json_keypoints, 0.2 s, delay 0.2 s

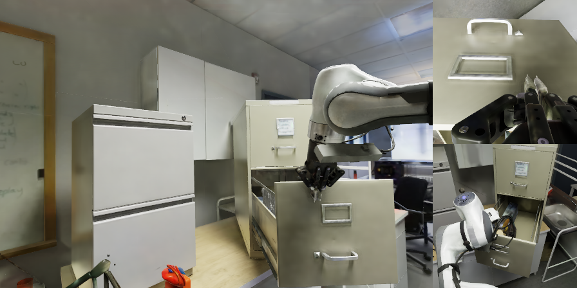R 383 -54 397, 31 -20 -93, 55 83 0, 2. Camera 45 525 531, 82 -57 3, -57 -82 -2
{"arm": {"points": [346.1, -29.4, 508.8, 377.1, -62.8, 397.2, 389.2, -44.6, 397.3]}}

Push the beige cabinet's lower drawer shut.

{"arm": {"points": [402.3, -65.4, 504.1, 442.4, -105.2, 397.7, 454.6, -86.9, 397.7]}}
